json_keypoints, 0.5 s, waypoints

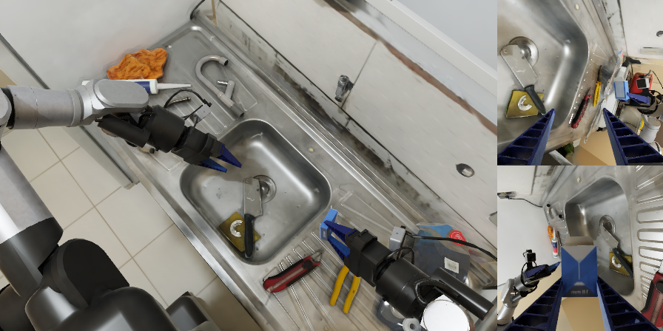R 428 11 150, 8 87 -49, -21 -46 -86, 43. L 361 281 150, 46 -67 -58, 34 -47 81, 67. Camera 197 30 925, 24 27 -93, 75 -67 0
{"right": {"points": [418.5, -93.0, 208.7, 434.3, 26.1, 177.7, 421.2, -3.2, 123.1]}, "left": {"points": [305.6, 361.7, 220.1, 375.8, 260.8, 185.6, 346.0, 301.7, 114.9]}}

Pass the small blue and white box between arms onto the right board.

{"right": {"points": [424.3, -86.0, 215.1, 443.5, 14.5, 147.1, 438.9, -23.0, 110.6]}, "left": {"points": [309.4, 453.7, 249.4, 348.0, 362.7, 168.3, 335.1, 438.3, 125.2]}}
